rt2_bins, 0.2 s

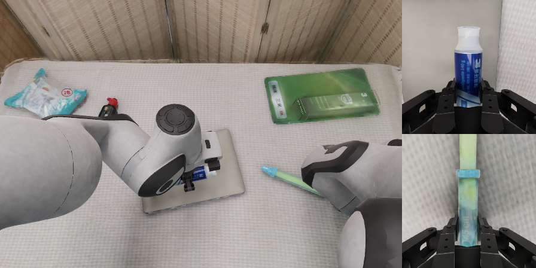R 398 -351 23, -1 0 -100, -96 27 1, 24. L 379 78 91, -1 1 -100, -94 -35 0, 28. Camera 144 -18 886, 41 9 -91, 15 -99 -3

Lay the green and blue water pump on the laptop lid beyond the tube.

0 128 128 128 127 128 128 254 130 115 114 129 128 128 254
